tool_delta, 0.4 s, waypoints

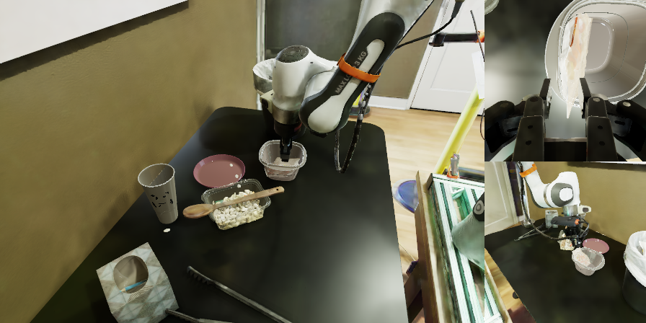R 117 519 708, 4 97 24, 19 -24 95, 31. Camera 654, -2 61 79, 100 4 0

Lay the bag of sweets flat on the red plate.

R502502531500499500501
